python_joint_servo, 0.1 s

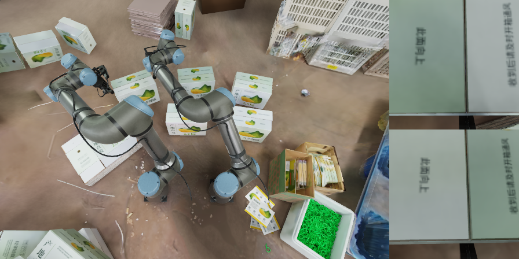R joints -56 -137 -41 -86 115 -84, 700 242 242, -15 43 -89, 88 46 7, 0. L joints -43 -109 -79 -87 73 110, 565 498 249, 15 -29 -95, -89 -46 0, 0. Camera -175 -43 1151, 46 1 -89, 1 -100 0
right.servo_j([-0.985, -2.383, -0.723, -1.500, 2.007, -1.464])
right.gripper.move(0.000)
left.servo_j([-0.747, -1.910, -1.372, -1.521, 1.281, 1.922])
left.gripper.move(0.000)

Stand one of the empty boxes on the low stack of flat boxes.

right.servo_j([-0.942, -2.369, -0.665, -1.566, 2.027, -1.453])
left.servo_j([-0.684, -1.868, -1.341, -1.608, 1.284, 1.961])
